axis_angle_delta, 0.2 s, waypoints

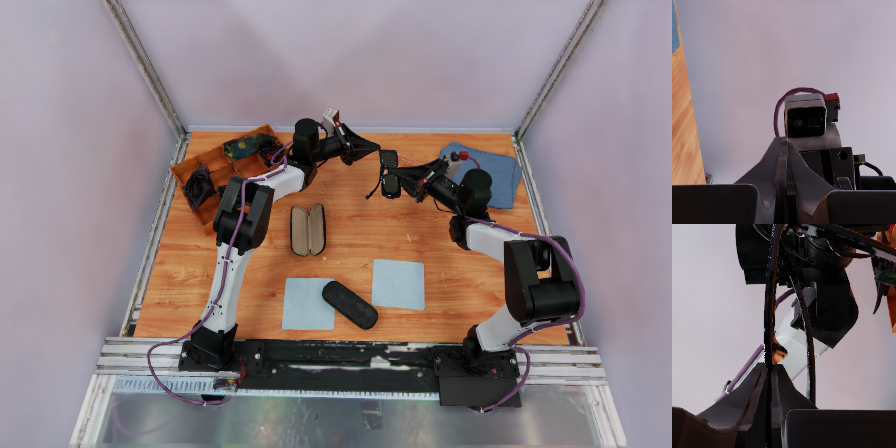R 389 -111 248, 67 74 3, -3 6 -100, 3. L 511 -66 201, 37 -93 0, -2 0 100, 0. Camera -166 12 957, 50 2 -87, 2 -100 -1

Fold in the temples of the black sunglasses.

right position: 0.0 0.0 0.0; gripper: 0.0
left position: -1.7 -2.3 -1.3; rotation: 0.06 0.97 -0.22 1.9
